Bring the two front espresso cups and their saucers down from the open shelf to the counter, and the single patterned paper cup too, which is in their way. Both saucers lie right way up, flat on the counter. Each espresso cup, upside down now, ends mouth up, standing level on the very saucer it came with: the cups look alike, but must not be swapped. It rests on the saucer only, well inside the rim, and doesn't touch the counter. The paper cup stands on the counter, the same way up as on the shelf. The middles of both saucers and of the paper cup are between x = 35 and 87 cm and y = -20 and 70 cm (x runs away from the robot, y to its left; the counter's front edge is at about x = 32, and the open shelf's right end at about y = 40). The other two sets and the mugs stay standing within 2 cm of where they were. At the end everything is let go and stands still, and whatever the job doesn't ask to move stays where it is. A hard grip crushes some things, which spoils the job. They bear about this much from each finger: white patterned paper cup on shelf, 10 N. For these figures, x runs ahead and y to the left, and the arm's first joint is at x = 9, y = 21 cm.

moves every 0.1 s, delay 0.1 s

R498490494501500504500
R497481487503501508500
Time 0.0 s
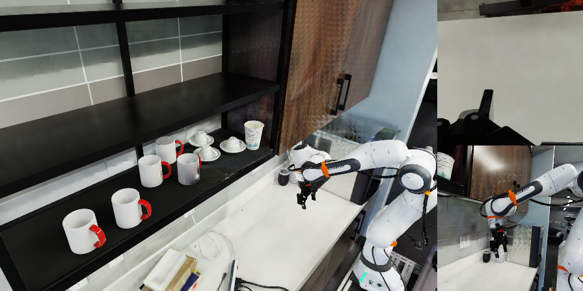C529 R620756550524596488427510433088e691653484

R493463476506501514500
R490448465510502520500
R488437459513503523500
R488433456516505524500
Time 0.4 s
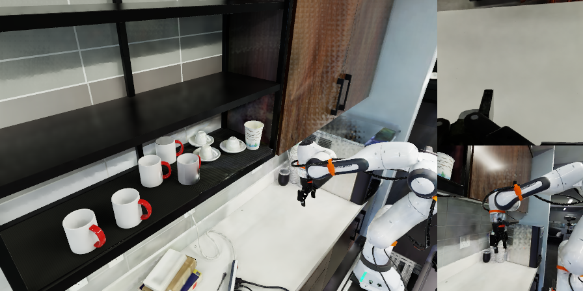C529 R617746545513599492426505433088e699655477

R487433457518506523500
R484435460519508522500
R480438465519509520500
R476439469519510518500
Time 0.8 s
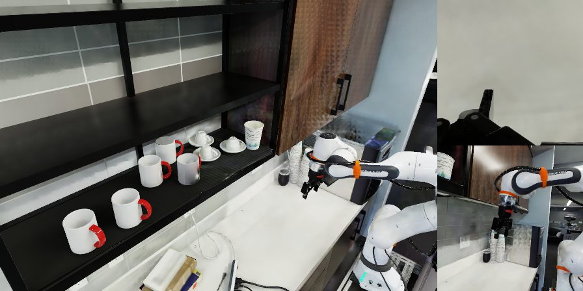C529 R611725534492599510423500437088e716664462

R472440473519511516500
R467437477519512514500
R463435482519513513500
R461434488519514511500
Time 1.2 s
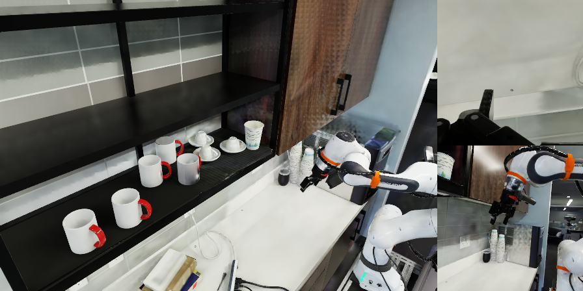C529 R602707525478593530417498444088e722672453

R459434494519516509500
R457433497519517507500
R454433498519517506500
R451433498519517506500
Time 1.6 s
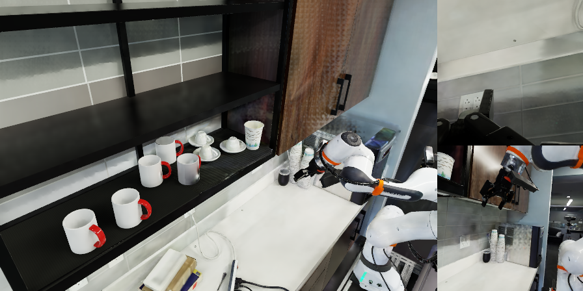C529 R592688520474582551411499455088e715673446

R449435499518516505500
R448436499518516504500
R446438501518515504500
R443440502519514504500
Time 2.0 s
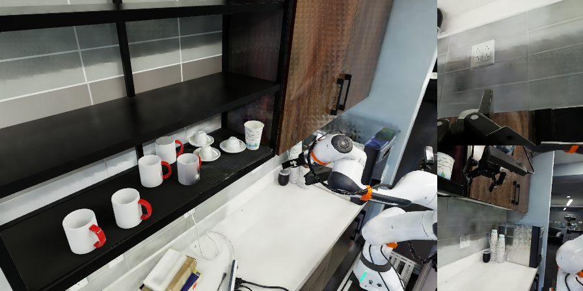C529 R577670518477567571405501468088e700671442

R440444505519513505500
R438446507519512505500
R445455509516509505500
R455464509513507504500
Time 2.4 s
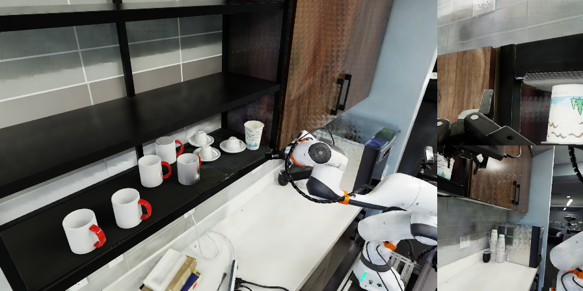C529 R559655519483549586402502479088e681670441

R466471508510505503500
R473476505508504503500
R478480503506503503500
R485485502504502502500
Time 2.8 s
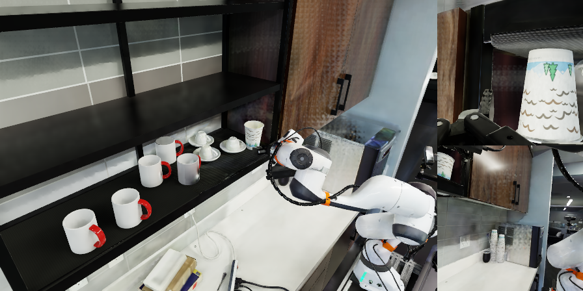C529 R549648521485538591401502483088e668671442

R487487503503502502500
R489488503503501502500
R489489503503501502500
R488490503503501502500
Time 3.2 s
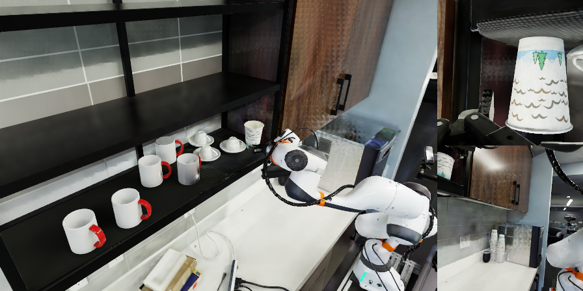C529 R546646521486535593401502484088e664672443

R487490504503501502500
R486489504504501502500
R488490504503501502500
R491491503503501502500
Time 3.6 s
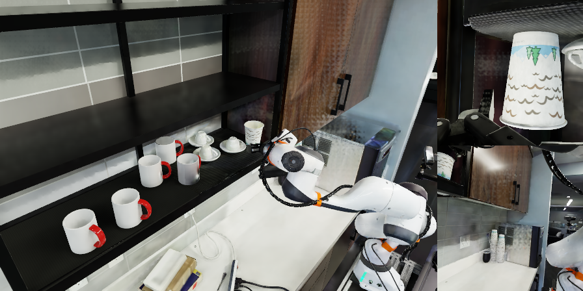C529 R543645522486533593401502484088e662672444

R493491502502501502500
R495492502
R496492502
R496493502
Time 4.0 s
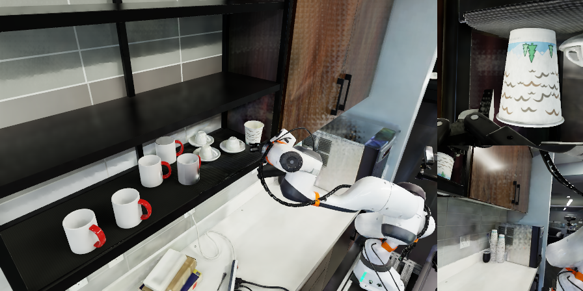C529 R542644522486532594401502485088e660673444

R496495502
R498497501
hold
hold
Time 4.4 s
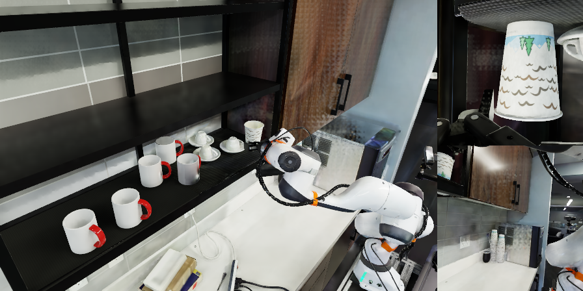C529 R541643523486530594401501485088e659673444

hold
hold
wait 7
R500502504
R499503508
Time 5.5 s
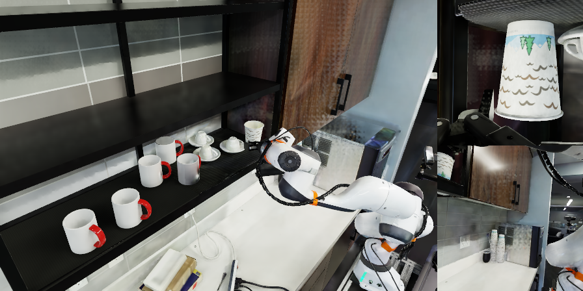C529 R541643523486530594401501486088e659673445

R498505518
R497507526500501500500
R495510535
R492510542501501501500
